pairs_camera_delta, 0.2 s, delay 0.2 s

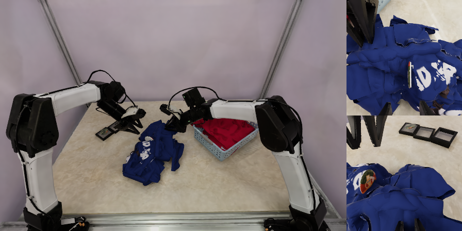R -28 56 773, -79 40 46, 17 -59 79, 11. L -152 59 727, 68 63 37, -28 70 -66, 29. Camera 662, -2 -76 -65

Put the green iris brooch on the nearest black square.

R: position x=+0 y=+0 z=+0 grip=-11 | L: position x=+23 y=+32 z=+15 rotation rx=-7.6 ry=+3.5 rz=-1.3
